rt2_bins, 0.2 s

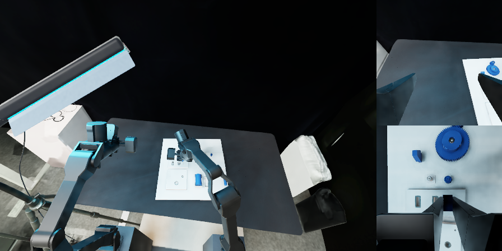R 408 -14 66, 31 18 -93, 8 -98 -16, 9. L 352 253 287, 78 1 -63, 2 -100 0, 86. Camera -44 -67 861, 66 4 -75, 7 -100 1

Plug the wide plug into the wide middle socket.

0 126 132 126 129 130 129 255 128 128 128 128 128 128 0
